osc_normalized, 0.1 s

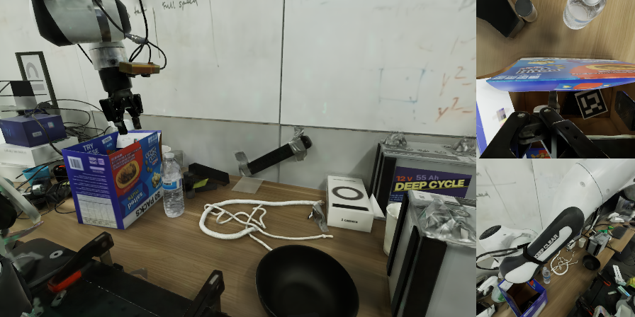R 475 344 266, 4 -11 -99, -97 -23 -1, 60. Camera 1 -245 416, 84 42 -34, 44 -90 -3

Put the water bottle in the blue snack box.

[0.003, -0.076, 0.011, 0.016, 0.005, 0.002, -0.43]
